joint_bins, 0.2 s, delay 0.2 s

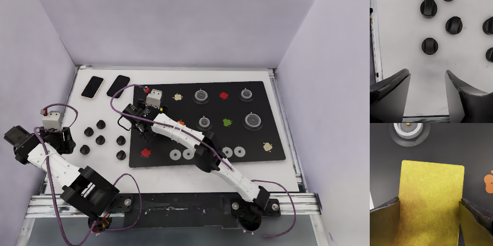R joints 61 150 147 -61 49 63, 372 141 111, 80 -13 -59, -21 -98 -6, 71. L joints 59 63 52 -52 38 48, 192 462 172, 71 -1 -71, 1 -100 2, 46. Camera -166 5 992, 50 -1 -87, 3 -100 2

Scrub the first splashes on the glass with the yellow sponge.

118 105 80 175 114 92 89 128 128 128 128 128 128 137
